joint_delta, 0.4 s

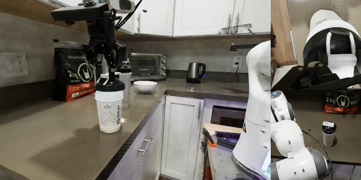R joints 3 -9 19 -126 -7 117 121, 477 158 189, 5 -15 -99, 100 -8 6, 42. Camera 238 526 245, 35 -91 -23, -93 -36 1

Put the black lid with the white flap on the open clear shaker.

R495523498519512492488460
